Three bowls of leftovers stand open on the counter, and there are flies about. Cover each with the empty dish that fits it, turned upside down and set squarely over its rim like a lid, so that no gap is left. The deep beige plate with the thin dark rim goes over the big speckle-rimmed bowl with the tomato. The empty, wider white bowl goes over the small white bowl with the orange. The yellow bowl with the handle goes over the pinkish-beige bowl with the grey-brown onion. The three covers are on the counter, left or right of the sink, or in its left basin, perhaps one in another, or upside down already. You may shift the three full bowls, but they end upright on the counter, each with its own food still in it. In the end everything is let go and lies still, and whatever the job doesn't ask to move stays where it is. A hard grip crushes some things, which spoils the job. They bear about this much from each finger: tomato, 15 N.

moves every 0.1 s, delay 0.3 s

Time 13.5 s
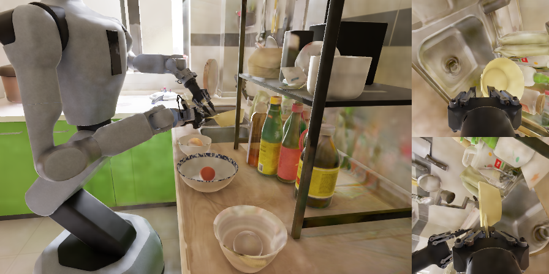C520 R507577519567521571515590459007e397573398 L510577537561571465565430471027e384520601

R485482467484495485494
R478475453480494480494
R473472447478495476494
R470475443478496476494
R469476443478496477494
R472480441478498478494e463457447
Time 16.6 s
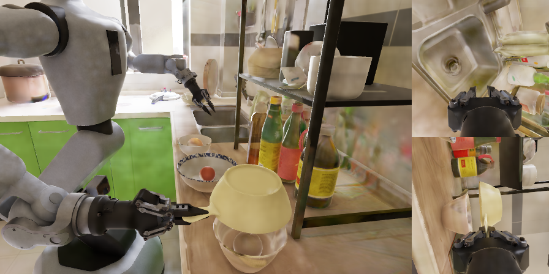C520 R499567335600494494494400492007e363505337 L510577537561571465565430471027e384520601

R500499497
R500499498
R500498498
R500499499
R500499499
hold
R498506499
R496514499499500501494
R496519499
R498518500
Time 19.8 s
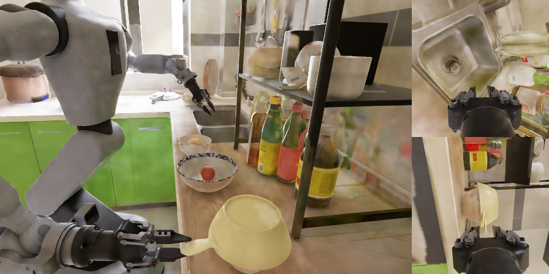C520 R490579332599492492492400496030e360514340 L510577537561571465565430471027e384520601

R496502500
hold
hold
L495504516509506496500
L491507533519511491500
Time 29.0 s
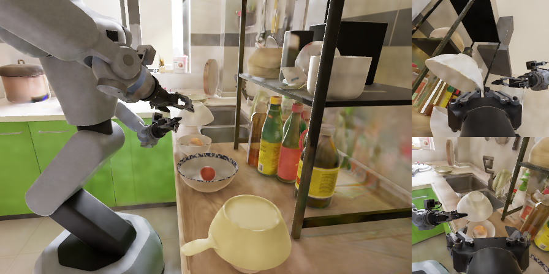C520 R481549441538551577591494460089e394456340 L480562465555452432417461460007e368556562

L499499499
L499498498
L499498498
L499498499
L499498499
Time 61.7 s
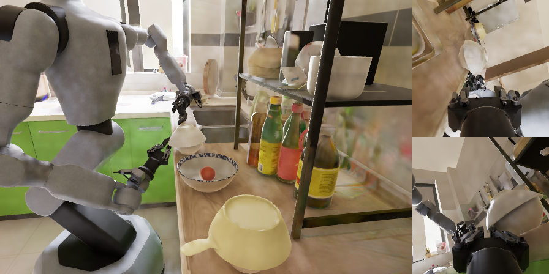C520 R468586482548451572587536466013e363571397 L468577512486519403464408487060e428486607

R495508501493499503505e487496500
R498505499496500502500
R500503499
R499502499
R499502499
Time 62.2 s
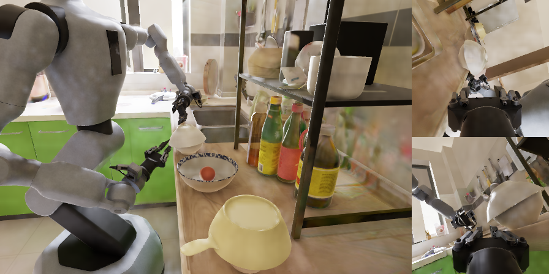C520 R466591482549465580586535463018e358568393 L468577512486519403464408487060e428486607

R499502499
R499502499
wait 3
R502500499495502498495
R504500499490504496495
R505497498488506494491
R505496498487507493493
R504495497489506494494e483495505
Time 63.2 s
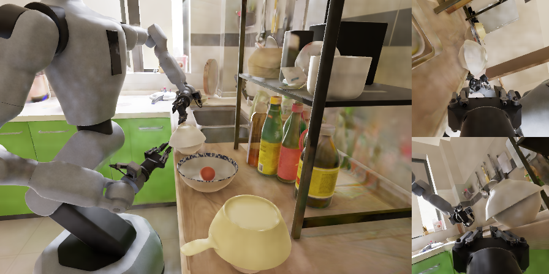C520 R466593481550470581585532459016e357567392 L468577512486519403464408487060e428486607

R504493498490505494500e484496507
R504492498494504496495
R502489499498502498500
R501492500
R501492500
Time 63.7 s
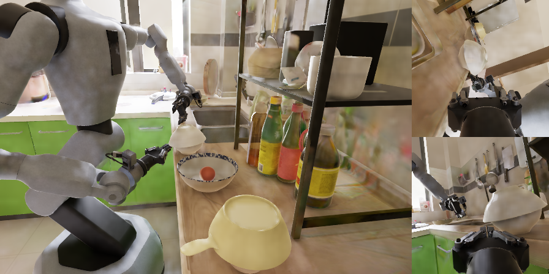C520 R469592480556483581583514445002e350564392 L468577512486519403464408487060e428486607

R501494500
R501495500
R500497500
R500497500
hold
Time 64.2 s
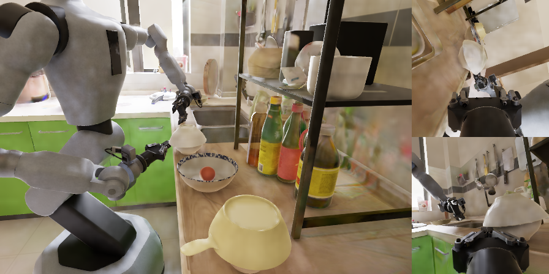C520 R469589480557483580582512444000e349564391 L468577512486519403464408487060e428486607

hold
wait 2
L515500517504499498500
R501498500 L531501533508499497500
R500498500 L546502547511497495500
R500498500 L552502552511496493500
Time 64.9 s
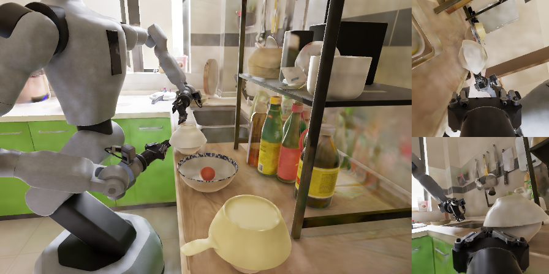C520 R469588480557483580582512444000e348563391 L468577513486520403463408486060e428486607

R497502499 L552504556510494493500
R495505498 L553505557508492492500
R487506492 L547508559507488491493
R481505487499499500500 L544507561506484490493
R480500478494499500514 L530509566509481490490
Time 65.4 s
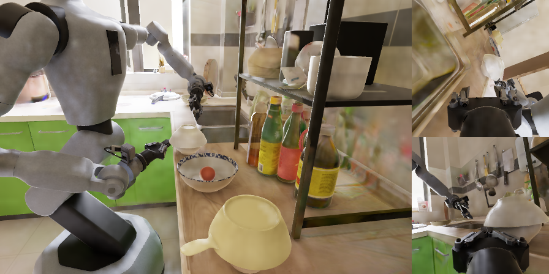C520 R469588480557483580582512444000e347563390 L490579537495537407456416469060e429483607

R484493471490499498506e480478480 L522510569511479490493
R490487464485498497507e482473473 L508511572516478492490e520449485
R495483459481498496500 L502510573518477493493e518451483
R503480453479498495507 L490510573522478496491
R508481452479497496505 L487508572523477496494
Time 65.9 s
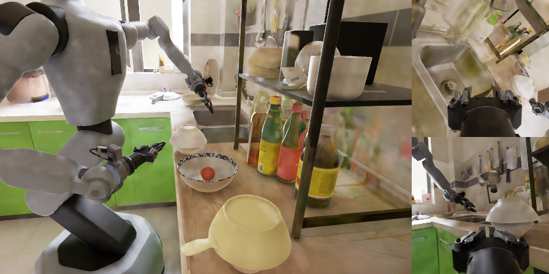C520 R460588469556491583583505444006e341555382 L511581569533547418455432442048e431474605

R515484448480497495507 L483503570524477498491
R520485446480497495505e511474469 L480502568524477499493
R522488444480498496508e513476473 L477499567526477500491
R524485443480498496506 L474498565526478501494
R523488444480498496507 L472496563526478502500
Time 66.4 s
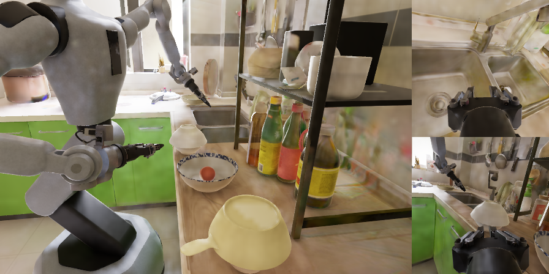C520 R463581443552519583585480451014e341538363 L509583610566567466482470406035e438452596

R524487446481498495505 L470496563527478503500
R518492457486499497505 L469494559526479505500e510498494
R514494467489499498500 L471492555525480505500e507504499
R506498483494500500500 L480492541519485503500
R503498494 L485497526513490502500
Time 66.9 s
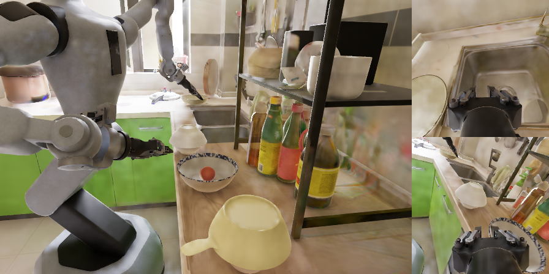C520 R474574415551543574585461465024e347525350 L496579648566568532524521405028e444444588

L492500512506495501500
L498503501e494501504
Le493500504
hold
hold
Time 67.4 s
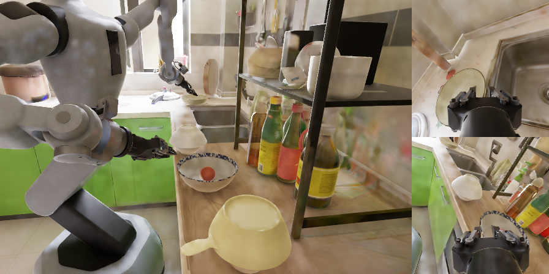C520 R476573409551548571585457468026e349522347 L488575665554558561540546421028e447447588

hold
R503506509499501500500 L507508506
R505512519497502501500 L515514512
R506513526497502501500 L520516516
R507513527497502501500 L521517518e487522518
R508514520 L516517516e485521517
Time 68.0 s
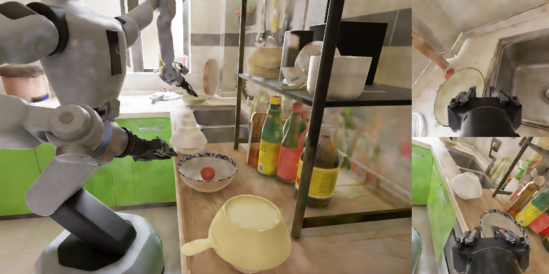C520 R477575410552550569584458467026e350523348 L489578666553559561540546421028e445449590

R509513514 L512514514
R511515507 L508513512
R511514505 L506513512
R508511503 L504510509
R506508502 L503507507
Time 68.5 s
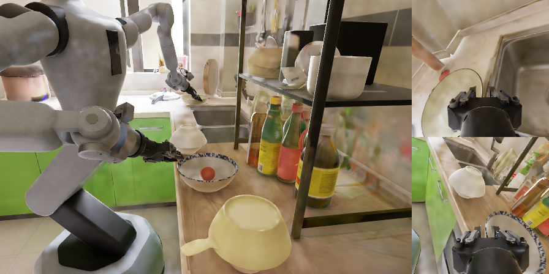C520 R481583420553553566584458467026e355529349 L496587673553559561540546421028e441459597

R503505501499501500474 L502503503500500500473
R502502500499500500474 L502501501500500500473
R500499501500500500484 L502500500500500500484
R501499500 L501499500501500500495
L501499500501500500495
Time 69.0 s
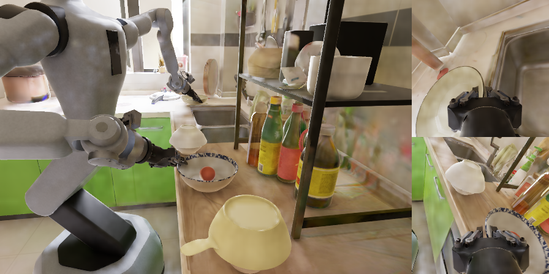C520 R484587421553554566584458466011e358534350 L497591677553559561540546421011e440464600

L501499500500500500495
hold
Le496500502
Le496500502
hold
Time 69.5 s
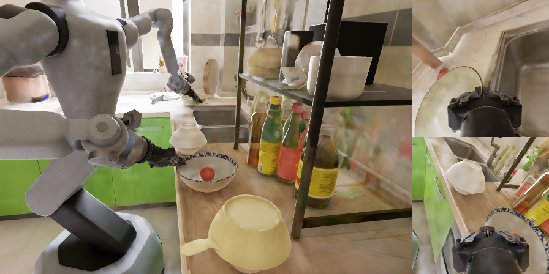C520 R484587421553554566584458466005e358534350 L497591677553559561540546421006e440464600

hold
hold
R497498499 L500497501
R494497499 L500494501
R490497499 L501489501
R488497499 L502484501
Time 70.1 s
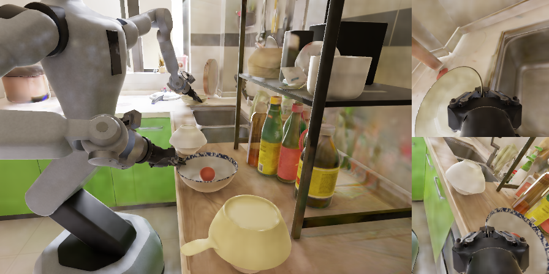C520 R484587421553554566584458466005e358534350 L497591677553559561540546421006e439464600

R488499499 L502481501
R489500500 L501480501
R492500500 L501484502
R494501500 L501487502
R497501501 L501493501
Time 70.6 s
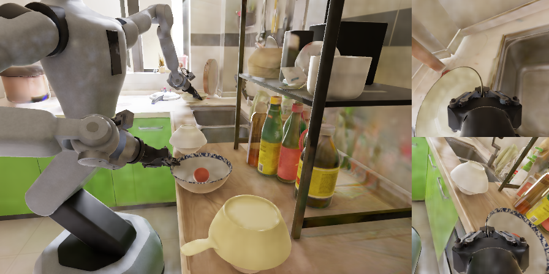C520 R479587420554554565584458466005e354530349 L497586676553559561540546421006e440459598

R498501501 L502495502e495498502
R498501501 L502497502e494500502
R498501501 L501498502
R498501501 L500498502
R498501501 L500498502
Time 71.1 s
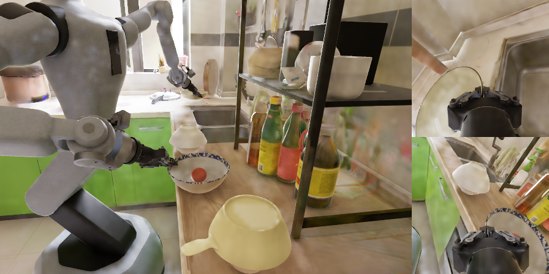C520 R478587420554553565584457466005e352528349 L497582676553559561540546421006e440456597

L500498502
L501498501
hold
hold
hold
R499500500500500500522 L501490484496503500495
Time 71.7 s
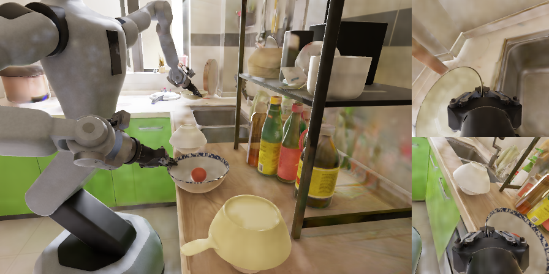C520 R477587420554553565584457466005e352528349 L497582677553559561540546421006e439455596

R499500500500500500522 L502481468491505499495
R496494497500500500517 L503472454487506498495
R494488495500500500505 L501470446485507499495
R491484494 L500467440483508498495
R489482494501500500500 L500466437482509497495
R490483497505499500500 L499467435481509496495
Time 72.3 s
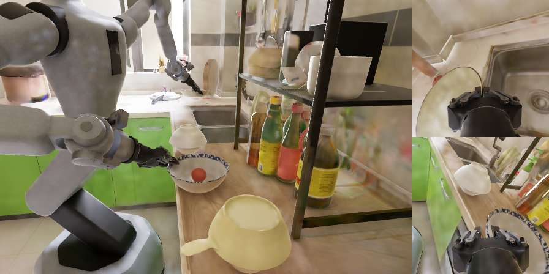C520 R476586420553553566584458466025e351526349 L499574662558566548534533412006e437443590

R491485499508499501500 L499467434480508496495
R493488499510500502500 L498468433479508496495
R495489501512500502500 L499468433478509495495
R495491502513500502500 L499470434478509496495
R495491501514500502500 L499470435478508497495
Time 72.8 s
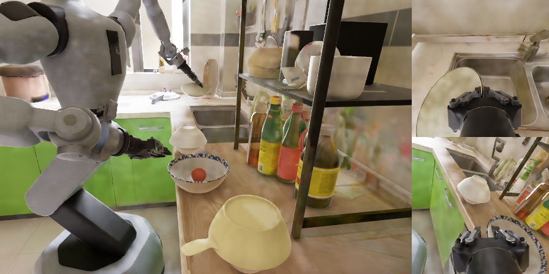C520 R471577419552548571585462464025e346521349 L498557629566574512519499402006e424424578

R495491502514500503500 L499471436477508497495
R495492502514500503500 L499472436477508497495
R496490502514499502500 L499473438477508499495
R496491501514499502500 L500473437476508499495
R496491501513500502500 L502474438477508499495
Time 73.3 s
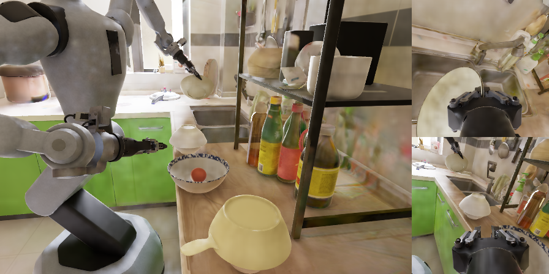C520 R467572422549530582587475457025e345524351 L496543595568568472503459409006e411417572

R495491502513500502500 L501475439476508501495
R495490503514500502500 L501477439475508502495
R496490502514500503500 L502478440476508502495
R496491503514499503500 L502479439475508502495
R497490503513499502500 L502478439475508503495
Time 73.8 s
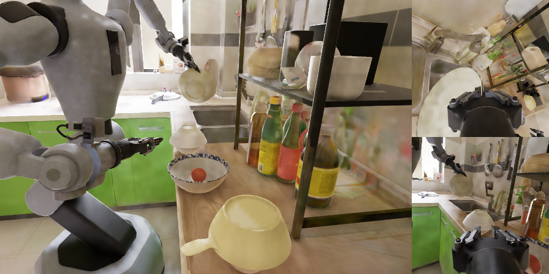C520 R464566424546510588588489455025e344528353 L495530565561551439494426433006e407418574

R499491505514500502500 L502480440474508504495
R501490507515500502500e502519512 L502482441474508504495e510527528
R503491510515499502500 L501485441473508505495
R505491512515499503500 L501484441473507505495
R505491513516499503500 L501487441473506505495
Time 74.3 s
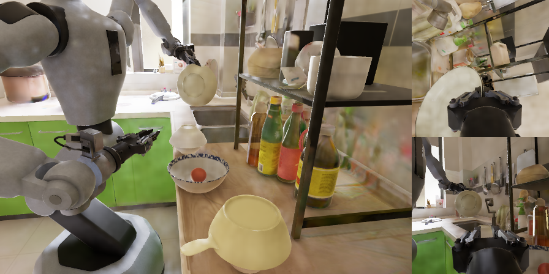C520 R462560427545489589589504455026e345535357 L495521536548523416494405470006e411426583

R505491513516499503500 L500491440473506506495
R505491512516499503500e509518512 L501494440472505506495
R505490512516499503500e509516511 L502495440472504506495
R505491513516499503500 L504498442473501507495
R505491514516499503500 L506498444475499507495
